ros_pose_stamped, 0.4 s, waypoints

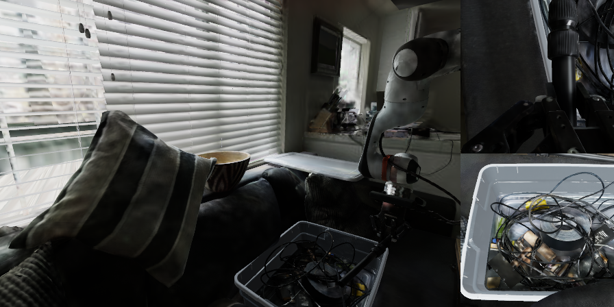R 305 -247 -109, 5 44 -89, 98 -19 -4, 25. Camera 221 693 415, 66 -72 -21, -74 -67 -3
pose: {position: {x: 0.3051, y: -0.2465, z: -0.1091}, orientation: {x: -0.754, y: -0.615, z: -0.164, w: 0.161}}
gripper: {position: 0.0250}

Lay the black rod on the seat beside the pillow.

pose: {position: {x: 0.2129, y: -0.3357, z: -0.1129}, orientation: {x: -0.723, y: -0.649, z: -0.143, w: 0.188}}
gripper: {position: 0.0000}
